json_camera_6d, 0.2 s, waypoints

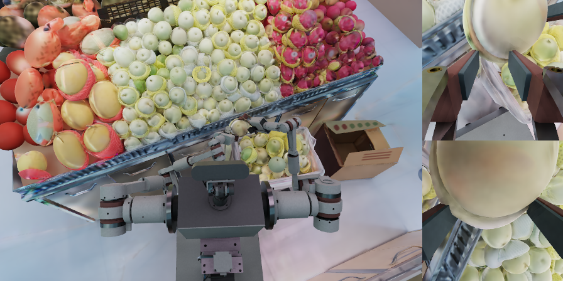R 180 -96 1397, -46 -13 88, -62 -66 -42, 72. L 112 -30 1359, 32 -12 94, 92 28 -28, 34. Camera 2222, -2 -46 -89
{"right": {"position": [0.180, -0.096, 1.397], "rotation": [-0.631, 0.743, -0.224, -0.624, -0.657, -0.422], "gripper": 0.072}, "left": {"position": [0.112, -0.030, 1.359], "rotation": [0.230, -0.952, -0.202, 0.919, 0.280, -0.278], "gripper": 0.034}}

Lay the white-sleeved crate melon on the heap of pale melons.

{"right": {"position": [0.150, -0.125, 1.384], "rotation": [-0.607, 0.762, -0.225, -0.618, -0.631, -0.470], "gripper": 0.072}, "left": {"position": [0.089, -0.059, 1.348], "rotation": [0.198, -0.953, -0.231, 0.935, 0.254, -0.247], "gripper": 0.034}}
